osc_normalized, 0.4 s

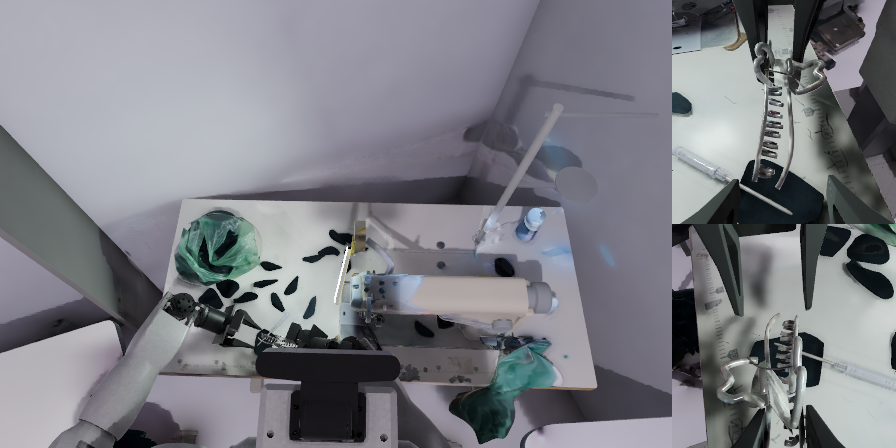R 329 125 76, 21 81 -55, 95 -30 -8, 22. L 348 215 74, -21 -81 -55, -97 24 1, 49. Camera 26 -19 1409, 44 2 -90, 3 -100 -1

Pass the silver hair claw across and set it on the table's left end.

[0.003, -0.005, 0.000, -0.002, -0.011, -0.011, 1.00, -0.026, -0.063, -0.008, 0.000, -0.003, 0.003, -0.10]
